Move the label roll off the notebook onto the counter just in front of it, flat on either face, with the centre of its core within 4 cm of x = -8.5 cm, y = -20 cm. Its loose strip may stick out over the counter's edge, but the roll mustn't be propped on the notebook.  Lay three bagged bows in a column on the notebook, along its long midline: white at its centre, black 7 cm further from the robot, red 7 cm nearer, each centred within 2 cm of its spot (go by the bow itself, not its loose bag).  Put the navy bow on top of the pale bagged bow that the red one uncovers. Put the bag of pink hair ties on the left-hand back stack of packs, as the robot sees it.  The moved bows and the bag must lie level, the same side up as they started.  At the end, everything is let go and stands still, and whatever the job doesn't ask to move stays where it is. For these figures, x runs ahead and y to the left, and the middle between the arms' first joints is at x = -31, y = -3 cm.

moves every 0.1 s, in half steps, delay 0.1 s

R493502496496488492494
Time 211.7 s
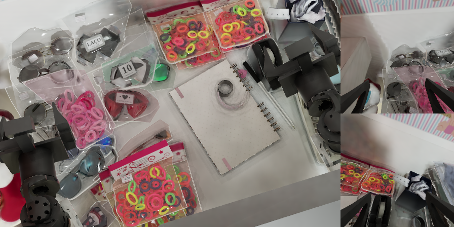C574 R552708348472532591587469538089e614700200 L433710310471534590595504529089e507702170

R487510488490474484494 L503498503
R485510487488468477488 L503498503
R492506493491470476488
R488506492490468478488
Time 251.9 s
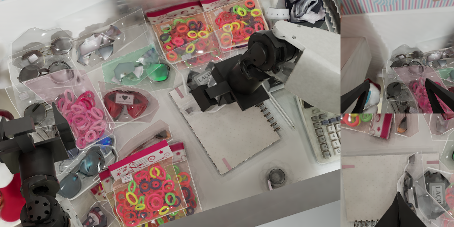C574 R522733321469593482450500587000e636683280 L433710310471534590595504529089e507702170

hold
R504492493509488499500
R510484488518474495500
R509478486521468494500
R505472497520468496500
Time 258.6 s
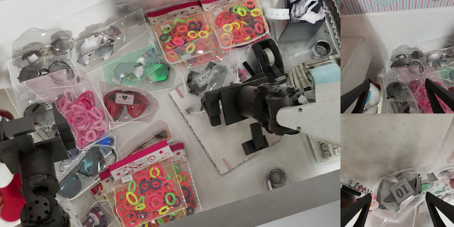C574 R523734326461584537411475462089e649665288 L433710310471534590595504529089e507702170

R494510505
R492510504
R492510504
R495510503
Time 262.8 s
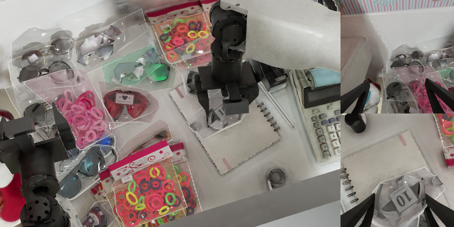C574 R526740317507585447401500488072e621666311 L433710310471534590595504529089e507702170

R500500506
R498494514
R499498504
hold
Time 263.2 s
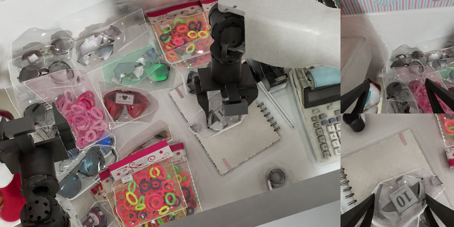C574 R526740317507585447401500488072e621663313 L433710310471534590595504529089e507702170

hold
R500498500500500500517
R500500500500500500517
R500500500500500500512
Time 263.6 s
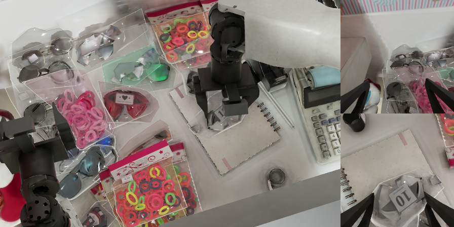C574 R526740317507585447401500488086e621663313 L433710310471534590595504529089e507702170

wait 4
R499486502
R499470504
R499458504
R499452510e506454527
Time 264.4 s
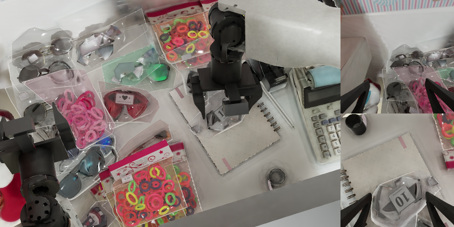C574 R525736317507584447401500487087e621661315 L433710310471534590595504529089e507702170

R497434522e505438537
R495410536
R491426543508516500500
R491462535509530499500
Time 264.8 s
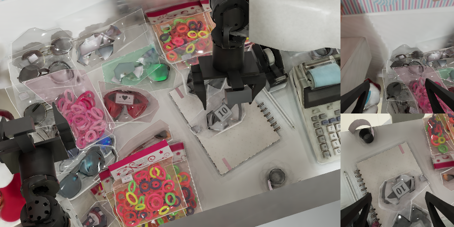C574 R523722322504585448400500491087e623653319 L433710310471534590595504529089e507702170

R503496516506536495500e527472500
R508506507504538495500e528476496
R503496516508538496500
R495484530511540499500
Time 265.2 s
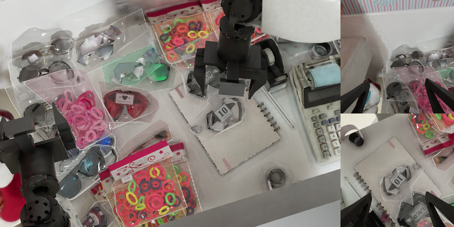C574 R524723324494587451402503518087e628649319 L433710310471534590595504529089e507702170

R497492524509540499500
R500500521506538495500
R502502520506538495500
R500502519506540495500
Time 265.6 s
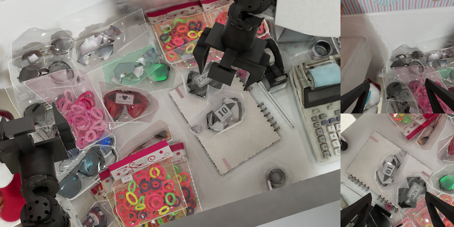C574 R522721331483590461411502545087e632648317 L433710310471534590595504529089e507702170

R500502515505540497500
R501504517505538497500
R500504513506538495500
R501504511506540495500
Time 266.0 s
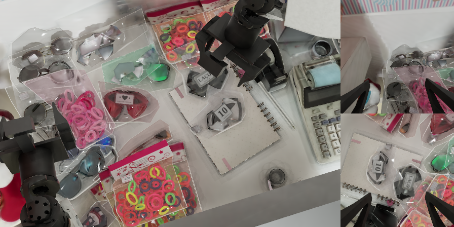C574 R522721335475592471427502568087e635648314 L433710310471534590595504529089e507702170

R497506510507538498500
R499508510505536497500
R499516504501520496500
R497520497e495522490
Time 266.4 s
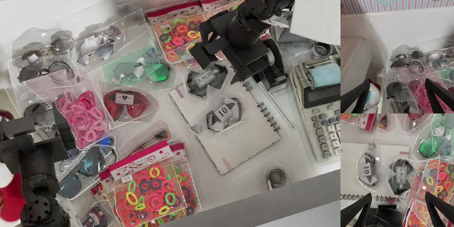C574 R521722338471594481444500583087e637650312 L433710310471534590595504529089e507702170

R494518498e494520494
R495522496
R495522494
R494518498
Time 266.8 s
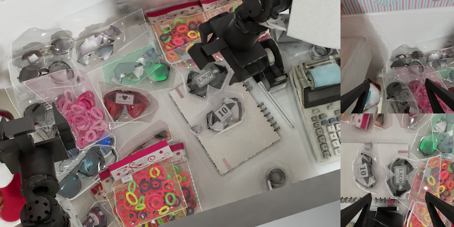C574 R520725338471594481444500583087e636652312 L433710310471534590595504529089e507702170

R494518500
R496512499
R501508498
R501504498
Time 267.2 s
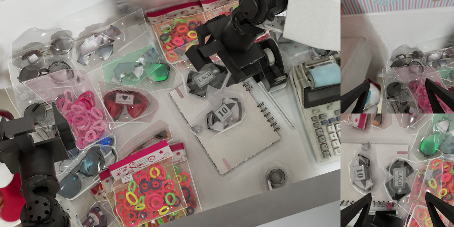C574 R519727338471594480445500583087e635653312 L433710310471534590595504529089e507702170

hold
hold
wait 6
R495516494500500500494
R492532487500500500494
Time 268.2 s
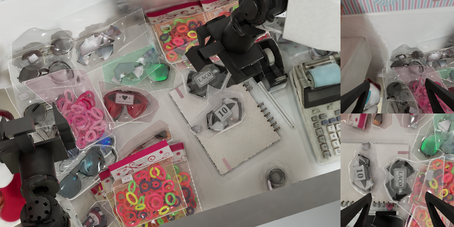C574 R519728338471594481445500583086e635654311 L433710310471534590595504529089e507702170

R494528486500500500488
R494524486497500501492
R493520496499500502495
R494512500
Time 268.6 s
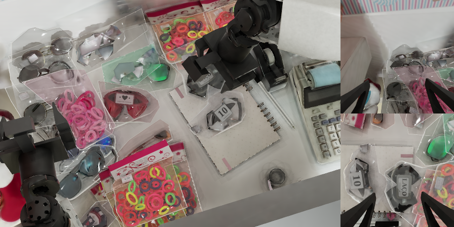C574 R518734336471594481445500583074e633656311 L433710310471534590595504529089e507702170

R492512498
R492514498
R494516498
R497510495
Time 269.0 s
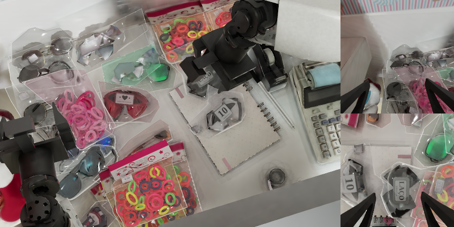C574 R517736336470594481445500583074e632657311 L433710310471534590595504529089e507702170

R497510497
R496510499
R494514498
R495514496
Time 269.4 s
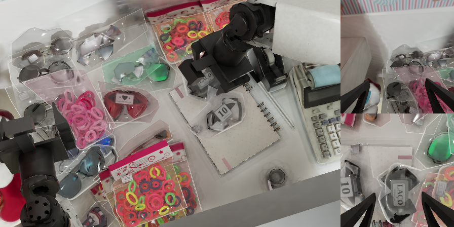C574 R516738335471594481445500583074e631658311 L433710310471534590595504529089e507702170

R497508497
hold
hold
hold
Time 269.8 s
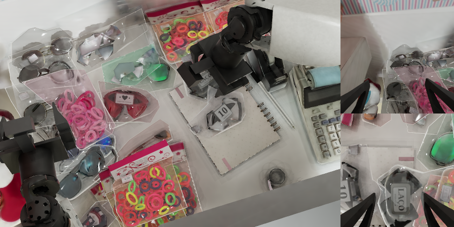C574 R516740335471594481445500583074e631659311 L433710310471534590595504529089e507702170

R499498502500500500494
R499498502500500500494
R499498502500500500488
R500498500500500500488
R500500500500500500488
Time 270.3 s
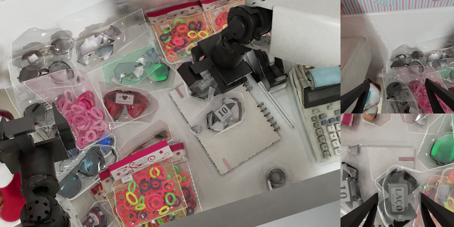C574 R516740335471594481445500583061e631659311 L433710310471534590595504529089e507702170

R500500500500500500488
R500500500500500500488
R500500500500500500488
R500500500500500500494
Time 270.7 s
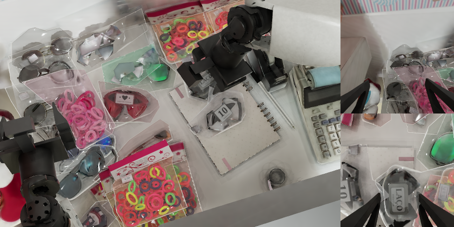C574 R516740335471594481445500583058e631659311 L433710310471534590595504529089e507702170

R500500500500500500494
R501490498500500500494
R501482496500500500504
R502488488
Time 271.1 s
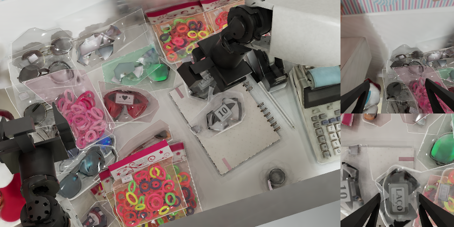C574 R515739334470593480444500583058e631659310 L433710310471534590595504529089e507702170

R502494486
R504500487
R504500489
R500506492
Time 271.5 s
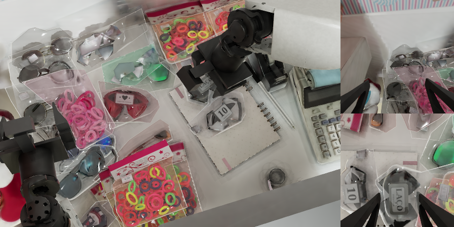C574 R515737332470593480444500583058e632659310 L433710310471534590595504529089e507702170

R502514494
R501514496
R501508496
R503504499
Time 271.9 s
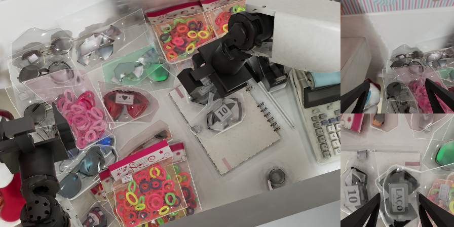C574 R516739331471594480444500583058e632659310 L433710310471534590595504529089e507702170

hold
hold
R500502500500500500523
R500502500500500500523
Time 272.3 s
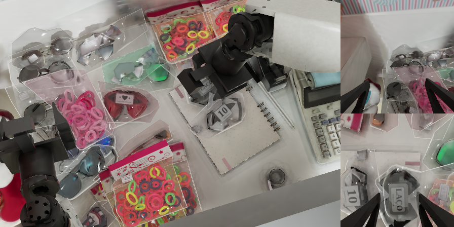C574 R516739331470594480444500583065e632659310 L433710310471534590595504529089e507702170

R500502500500500500515
hold
hold
hold
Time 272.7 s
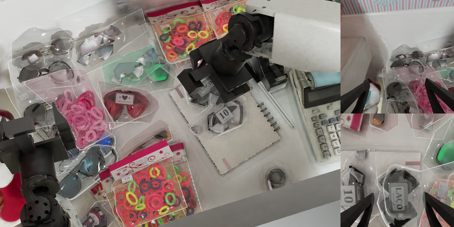C574 R516739332470594481444500583079e632659310 L433710310471534590595504529089e507702170

hold
R499486502
R499472502
R498462506
R498456508
R488434505
R477414493
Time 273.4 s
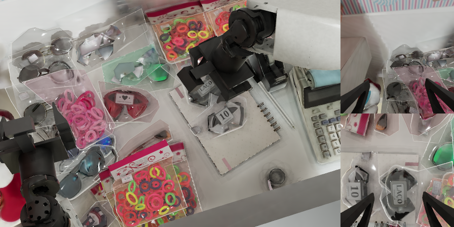C574 R516732331471594480444500583079e632657311 L433710310471534590595504529089e507702170

R459424485499510504500
R448446486500520506500
R438474477500528508500
R437492461494532506500
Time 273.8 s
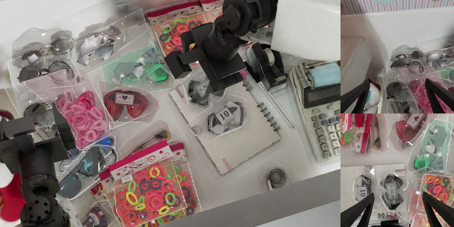C574 R507719332465593487457497590079e630658312 L433710310471534590595504529089e507702170

R433498454491534508500
R430498457493534508500e461560477
R429498459495534509500
R435498461493530508500
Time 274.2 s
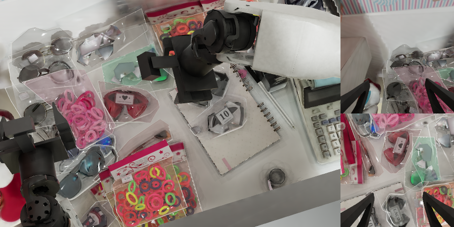C574 R493722321458590490480501598079e624663312 L433710310471534590595504529089e507702170

R450486485498526506500e471430566
R448476511505530506500e466446554
R450482505505526506500e464472535
R455492490500520506500
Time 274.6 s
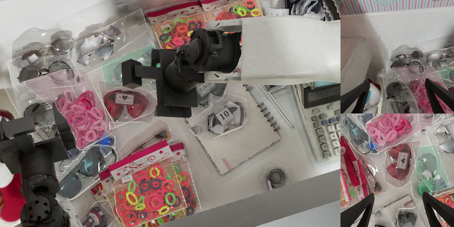C574 R487720323454589500497498600079e620659317 L433710310471534590595504529089e507702170

R468504482497506503500
R482516484e481488515
R488516492e482472526
R488504511
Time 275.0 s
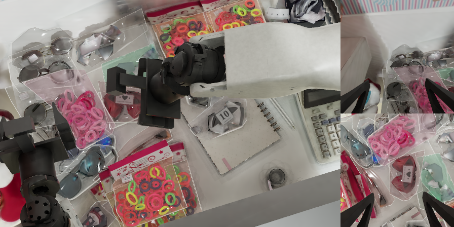C574 R483724317454589497498502600079e615659319 L433710310471534590595504529089e507702170

R481490521505502504500
R487504508
R489508496e485482516
R494508494e488476519
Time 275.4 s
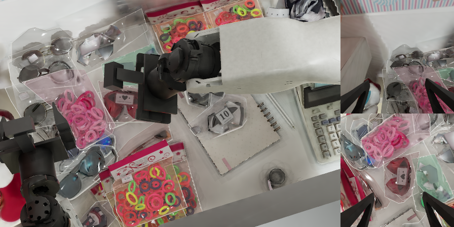C574 R480725320452588500500500600079e614657321 L433710310471534590595504529089e507702170

hold
R490482518
R493490510
R497496501
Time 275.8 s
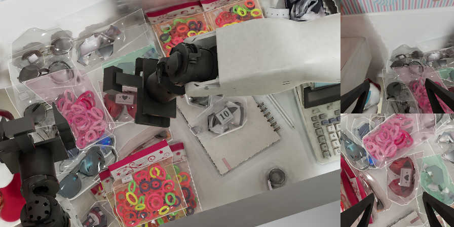C574 R480725320453588499500501600079e612655323 L433710310471534590595504529089e507702170

hold
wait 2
R487514500500500500494
R475528501500500500494
R480526498500500500488
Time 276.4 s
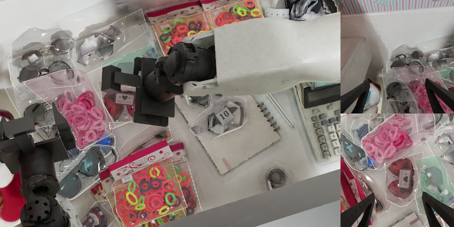C574 R478726321453588500500500600073e611655323 L433710310471534590595504529089e507702170

R483522495500500500492
R485526493
R492522498
R494522498
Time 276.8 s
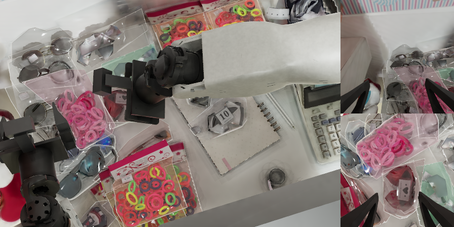C574 R475731321453588500500500600065e607657323 L433710310471534590595504529089e507702170

R490518497
R489518496
R497514497
R497514497
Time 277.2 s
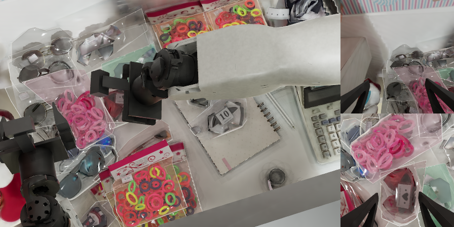C574 R474733321453588500500500600065e605659323 L433710310471534590595504529089e507702170

R496514499
R494518498
R493518496
R495512494
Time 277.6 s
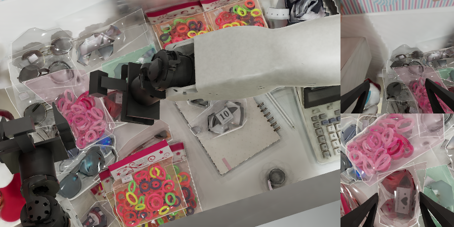C574 R472735322453588501500499600065e604659323 L433710310471534590595504529089e507702170

R500506494
R501504496
R501504496
R501504496
R501504496
R501502496
hold
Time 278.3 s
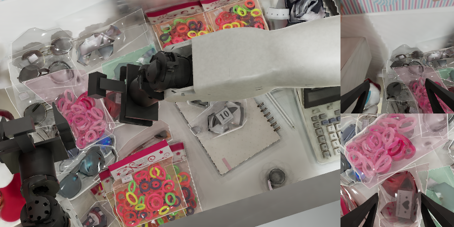C574 R472736321453588500500500600065e603660323 L433710310471534590595504529089e507702170

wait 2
R500500500500500500494
R500500500500500500494
R500502500500500500488
R500500500500500500488
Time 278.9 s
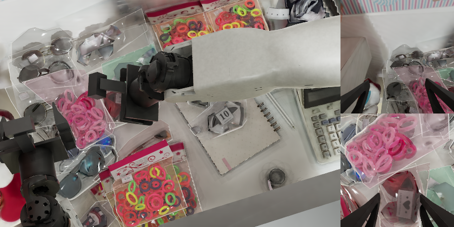C574 R472736321453588500500500600056e603660323 L433710310471534590595504529089e507702170

R500500500500500500488
R500500500500500500488
R500500500500500500488
R500500500500500500488
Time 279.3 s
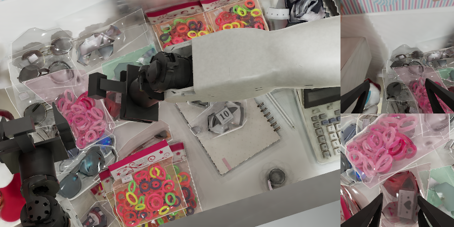C574 R472736321453588500500500600049e603660323 L433710310471534590595504529089e507702170

R500500500500500500494
R500500500500500500494
R499484502500500500494
R499466504500500500504
